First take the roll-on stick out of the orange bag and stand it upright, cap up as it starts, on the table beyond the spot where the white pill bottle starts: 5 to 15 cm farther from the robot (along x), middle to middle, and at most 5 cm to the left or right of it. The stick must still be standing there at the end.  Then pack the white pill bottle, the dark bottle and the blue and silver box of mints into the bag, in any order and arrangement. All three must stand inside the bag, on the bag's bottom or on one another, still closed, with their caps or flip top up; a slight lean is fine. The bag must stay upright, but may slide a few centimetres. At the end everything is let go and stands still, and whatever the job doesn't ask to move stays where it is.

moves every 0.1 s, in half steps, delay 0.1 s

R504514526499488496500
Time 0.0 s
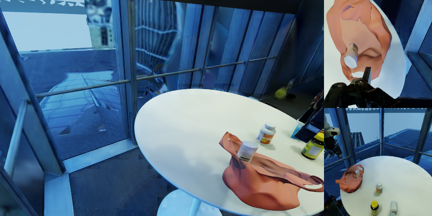C530 R575550313482598508431493428088e677448240

R506528553500478492500
R506528553500478492500
R503536572498474488500
R500538582498468486500
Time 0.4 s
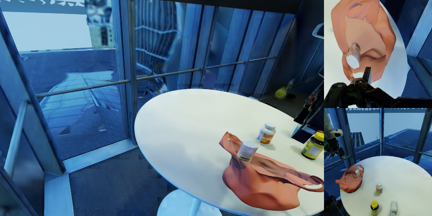C530 R576553317484599506437494423088e674447243

R499538586498466486500
R498542595498464486500
R499544597498464486500
R499542592498464488500
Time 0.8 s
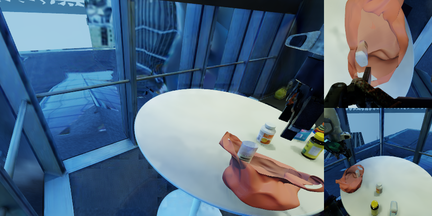C530 R578559326490599502449497414088e666444252

R497530572499474490500
R497526564500478492500
R496520556502480493500
R497516551502480493500
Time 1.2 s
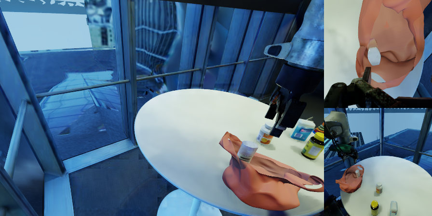C530 R578564336495600500460498408088e658444261

R498514547502482493500
R498512542501484496500
R500510540501486496500
R503508537501488496500
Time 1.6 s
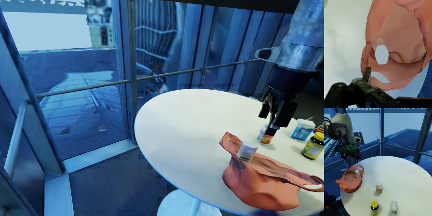C530 R578567340497600500467499406088e654444266

R502506535501488496500
R502506533501488496500
R503504529501490496500
R503502524501492497500
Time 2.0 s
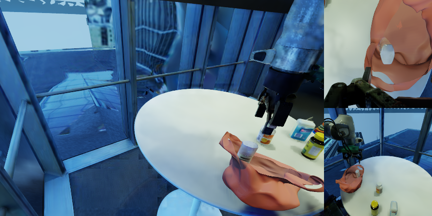C530 R578568343499600500471499404088e652444268

R503500518
R503496516
R502496514
R502496514
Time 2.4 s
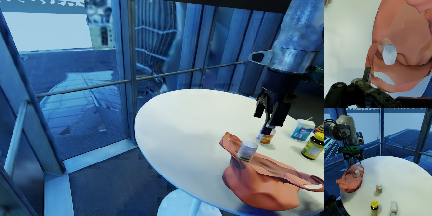C530 R578569344499600499472499404088e651445269

R502496512
R502498508
R501500504
hold
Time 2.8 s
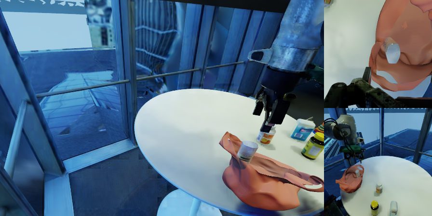C530 R578568346499600500474500403088e651445270

hold
hold
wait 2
R498520501499500498490
R495542506499500498490
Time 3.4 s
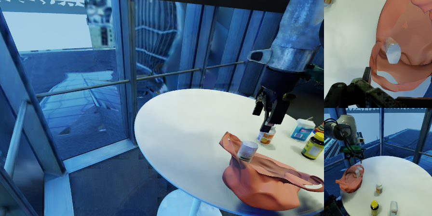C530 R578568346500600500474500403086e650445270

R495570506500500500476
R494592506500500500483
R495588506501498502485
R498594501501498502493
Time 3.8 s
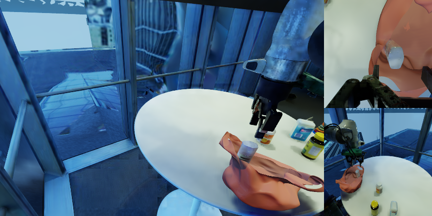C530 R578576346501600499474499403063e646446274

R499592498
R503578495
R504564492
R502538493
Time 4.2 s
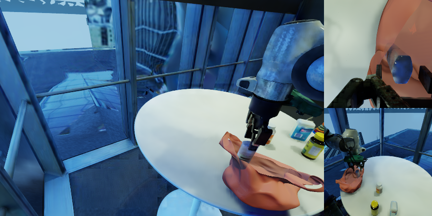C530 R579589347502600498475499403058e640449281

R500518494
R498506494504502505460
R498500494504502505460
R500500494504502505460
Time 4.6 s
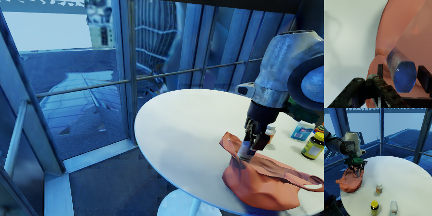C530 R579593347502600498475499403050e638450283

R501500491503502503460
R501498491501502502464
R501496491501502502470
R501496491501502502470
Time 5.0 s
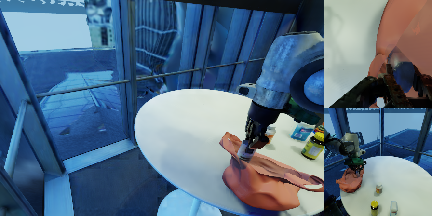C530 R579593347500600500475500403030e638450283

R500496494500502500470
R500496494
R499498496
hold
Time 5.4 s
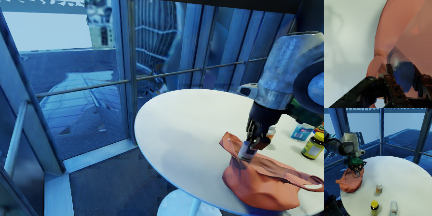C530 R579593346500600500475500403030e639449282

hold
R497476497
R496456495
R496414489
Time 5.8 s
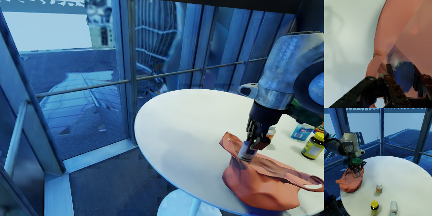C530 R579592346500600500474500403030e640449281

R499380482
R504352492
R509338508498502501490
R520370538498512501490
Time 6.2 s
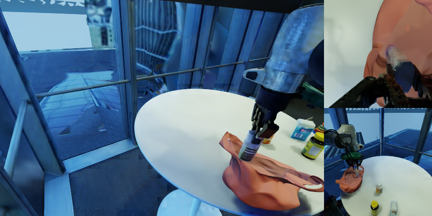C530 R579578344500600500474500403030e646446274

R533410565497520499490
R544446587497528499490
R535478573497522497490
R532500578496524495490
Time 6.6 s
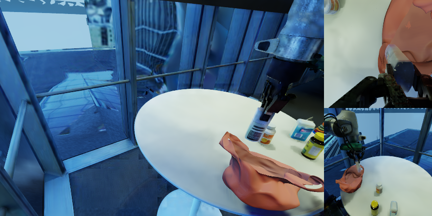C530 R583562351498600502466501406030e653444268

R530514583496524495490
R533522594496528495490
R529520585496522495490
R528526592496524495490
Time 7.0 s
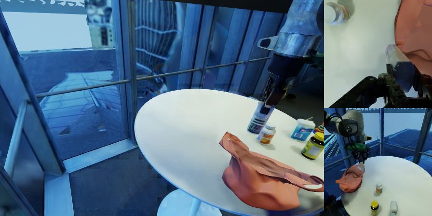C530 R588562360498600501454500411030e652445271

R527532594496526495490
R529538602496528495490
R523534587497522497490
R524540591497524497490
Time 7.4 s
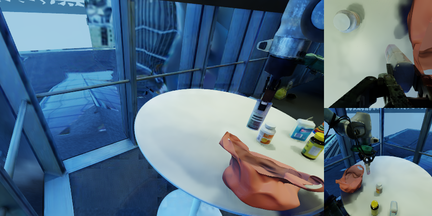C530 R593565369499600500444500417030e649446278

R525544595499526498490
R528548604499530498490
R523542589499524498490
R525548593499524498490
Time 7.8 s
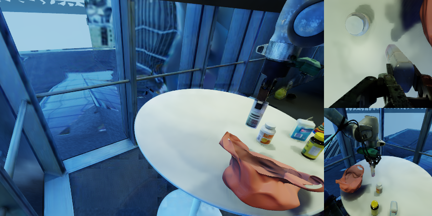C530 R597570379499600500433499425030e646448285

R525552595501526497490
R527554601501528497490
R523550589501522497490
R522550583501520497490
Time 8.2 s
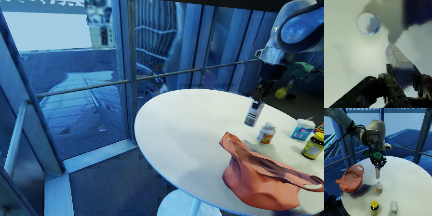C530 R601575388499600500424499435030e643452292

R519546574501518497490
R517542568499516498490
R515538562499514498490
R513534557501512497490
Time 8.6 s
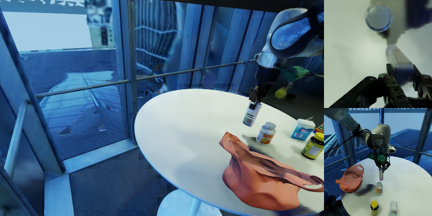C530 R604579395499600499419499442030e641455298

R513530550501510497490
R512528546501508497490
R512528545501508497490
R512528545501508497490
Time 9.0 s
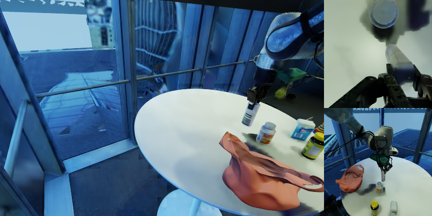C530 R605581399499600500416499446030e639457301

R511528543501506497490
R510526539
R508522533
R507520529
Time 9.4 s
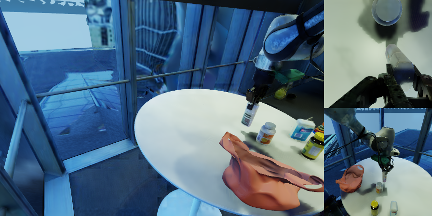C530 R606583401499600500415499448030e639458303

R506518527
R506516527
R506516527
R507516523
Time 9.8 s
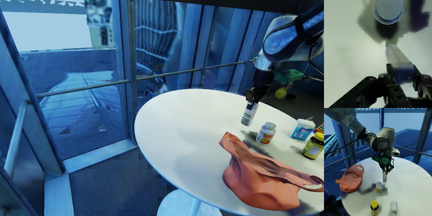C530 R606583402500600500415500448030e638459303

R505514517
R503508510
hold
R497496499
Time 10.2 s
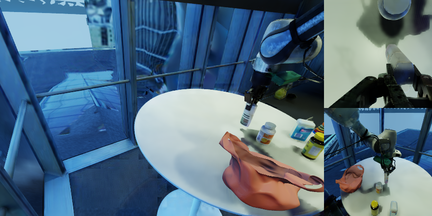C530 R607586405500600500414500449030e637461306

R499494496
R500494494
R500496494
R500496494
R500496494
R500496494
R500496494
R500496494
R499512496
R498528501
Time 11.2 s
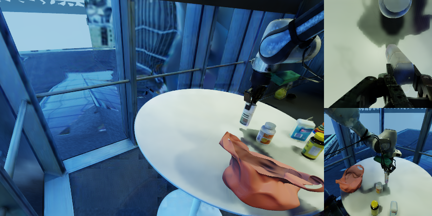C530 R607586405500600500414501448030e637461306

R499538498
R499548496
R499546498
R497542499
R499530503
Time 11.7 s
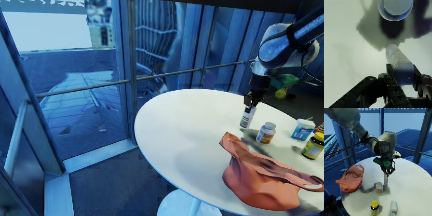C530 R607590404501600499415501448030e637462307

R497520503
R497516505
R497514505
R497514505501502502530
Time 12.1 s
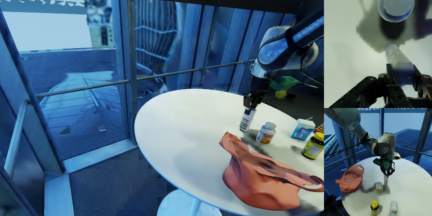C530 R607591404501600499415501448030e636463308

R497514505501502502530
R497514505501502502530
R499512503501500502522
R499508503500500500513
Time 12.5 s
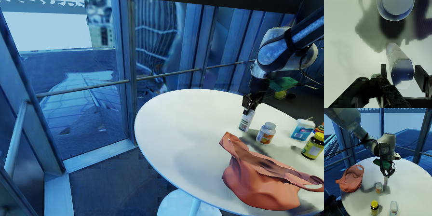C530 R607592404500600500414500449051e636463308

R501504502
hold
hold
hold
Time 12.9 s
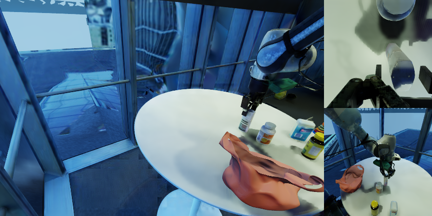C530 R607593404500600500414500449059e636463309

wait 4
R500470500
R502442499
R507408487500506500512
R516380472497512499512
